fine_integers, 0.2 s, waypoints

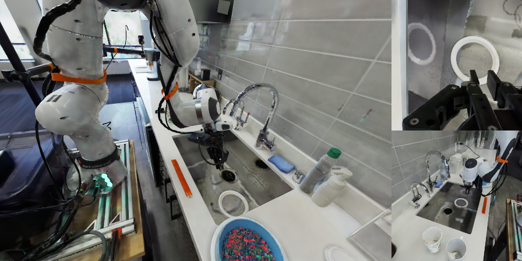R 459 -133 231, 8 -46 -88, -16 87 -47, 20. Camera 159 -518 746, 33 75 -57, 93 -37 5
45884,-13281,23061,-2721,30001,-7433,1964

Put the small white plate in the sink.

done
